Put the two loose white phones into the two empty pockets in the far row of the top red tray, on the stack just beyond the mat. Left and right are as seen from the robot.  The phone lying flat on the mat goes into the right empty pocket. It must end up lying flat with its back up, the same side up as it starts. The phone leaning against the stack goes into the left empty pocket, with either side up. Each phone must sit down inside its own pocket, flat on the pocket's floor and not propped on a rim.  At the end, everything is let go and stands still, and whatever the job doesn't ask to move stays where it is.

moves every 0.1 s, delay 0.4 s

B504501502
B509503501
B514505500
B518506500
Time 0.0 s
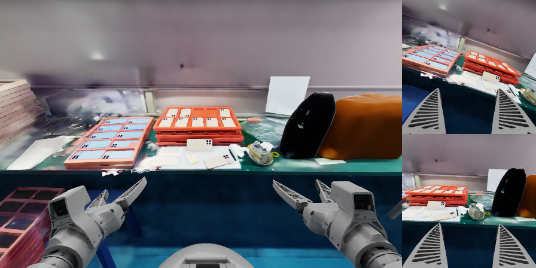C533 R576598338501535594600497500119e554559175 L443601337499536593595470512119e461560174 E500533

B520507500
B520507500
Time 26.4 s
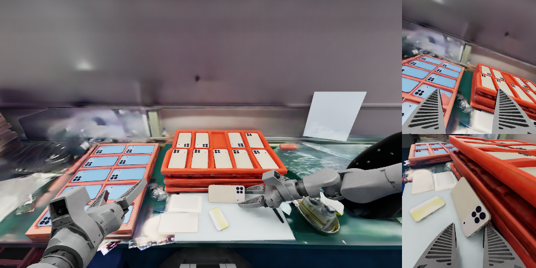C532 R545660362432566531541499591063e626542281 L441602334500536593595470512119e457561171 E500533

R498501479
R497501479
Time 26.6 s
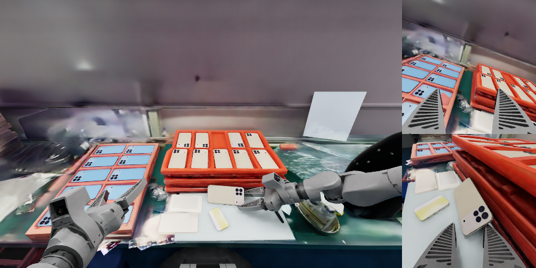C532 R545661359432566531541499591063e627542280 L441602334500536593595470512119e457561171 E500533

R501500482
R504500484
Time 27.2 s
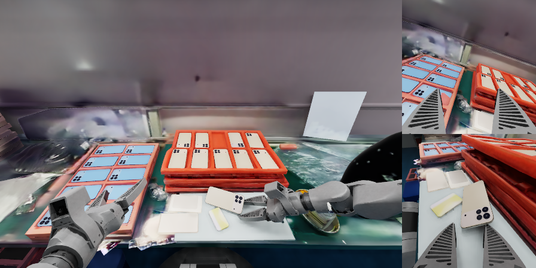C532 R544661349432567531540499591063e629540273 L441602334500536593595470512119e457561171 E500533

R484477511509498500520
R473483520515497499520
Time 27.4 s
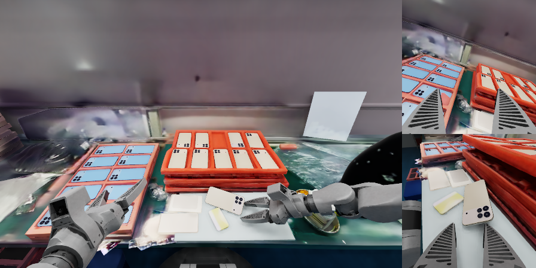C532 R545660347432567531541499591063e630539271 L441602334500536593595470512119e457561171 E500533

R470489514514496500522
R474494508511496501514
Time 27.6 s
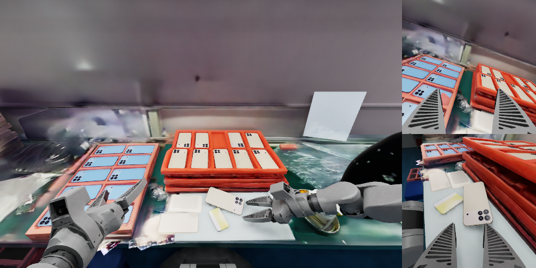C532 R546656347432566531540498591063e631538268 L441602334500536593595470512119e457561171 E500533

R485499501505497500507e497500511
R495502496e498498507
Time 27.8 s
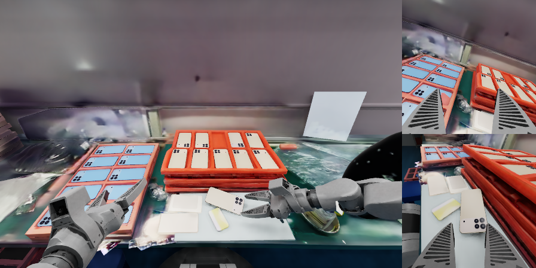C532 R543652351432564536540490591076e631537268 L441602334500536593595470512119e457561171 E500533

hold
hold
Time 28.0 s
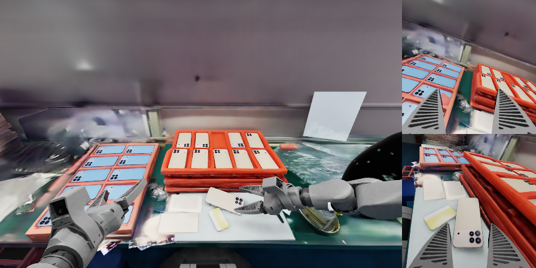C532 R538649355431560541538481591090e631538270 L441602334500536593595470512119e457561171 E500533

R500502498
R500502498
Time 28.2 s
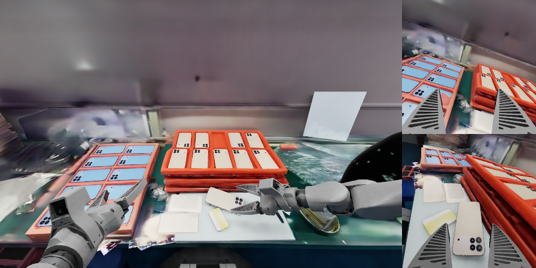C532 R535649355430559541536479591093e630538272 L441602334500536593595470512119e457561171 E500533

R500502498
R501501499
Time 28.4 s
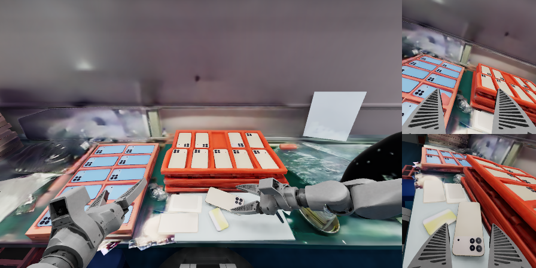C532 R535649355430559541536478591093e630537272 L441602334500536593595470512119e457561171 E500533

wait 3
R490508504
R481515510500501501500
R478518510
R481520506
R487516504
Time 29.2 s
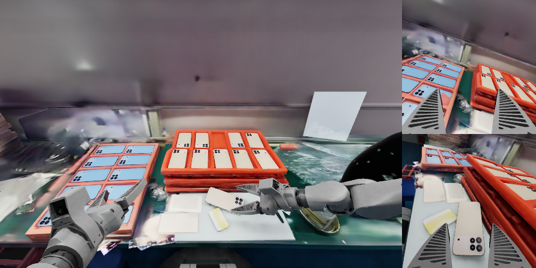C532 R535650355431559541536478591093e630538274 L441602334500536593595470512119e457561171 E500533

R491513503
R496508502
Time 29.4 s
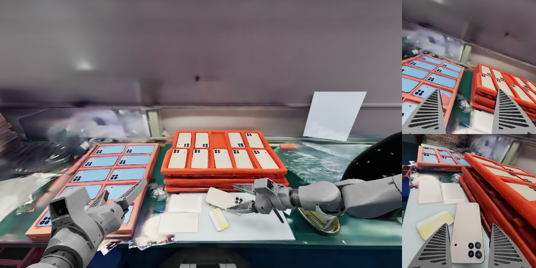C532 R531652358431558542537478590093e628540278 L441602334500536593595470512119e457561171 E500533

R498504501
R499501502
